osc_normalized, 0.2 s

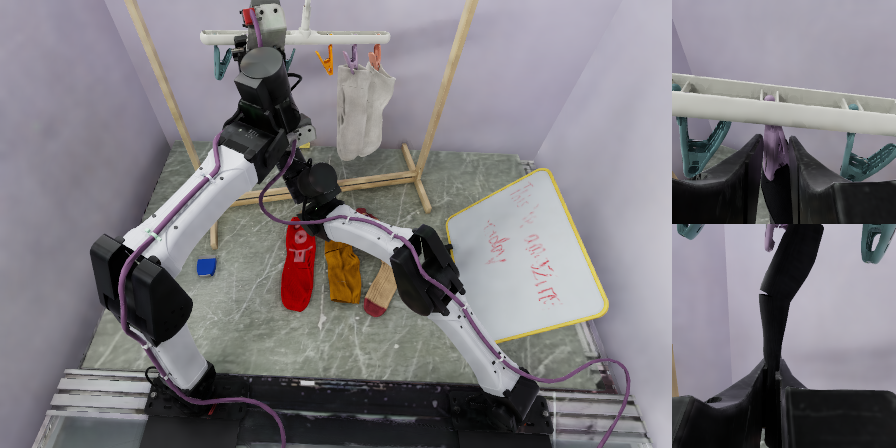R 482 208 335, 65 48 59, 59 -81 1, 6. L 492 210 456, 91 39 14, 40 -92 -1, 20. Camera -126 46 831, 57 0 -82, 4 -100 3

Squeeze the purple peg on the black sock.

[0.004, -0.001, 0.001, 0.000, 0.000, 0.000, 1.00, 0.001, -0.002, -0.001, 0.000, 0.000, 0.000, 1.00]
